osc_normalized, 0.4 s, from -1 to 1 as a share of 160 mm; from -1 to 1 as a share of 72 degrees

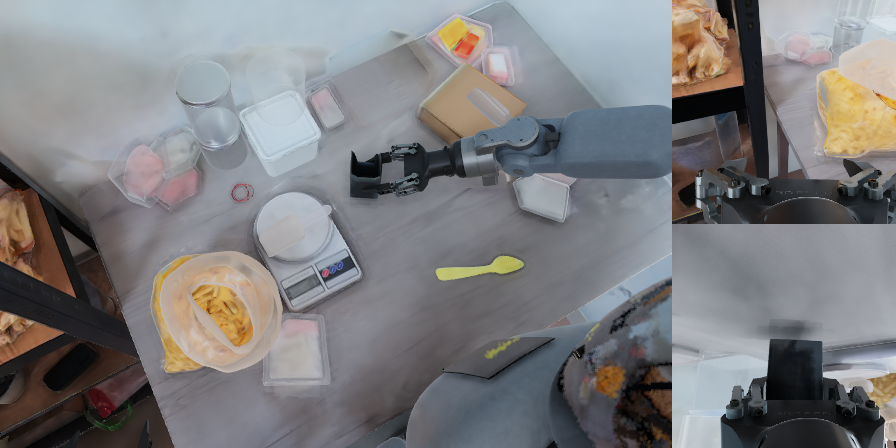R 496 -113 57, 46 80 -40, -87 50 1, 55. L 297 461 104, 75 -29 -60, -36 -93 0, 103. Camera 127 163 951, 32 -18 -93, -49 -87 0

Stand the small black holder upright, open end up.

[-0.005, 0.000, -0.034, 0.003, -0.001, 0.000, 0.19, 0.000, 0.000, 0.000, 0.000, 0.000, 0.000, -1.00]
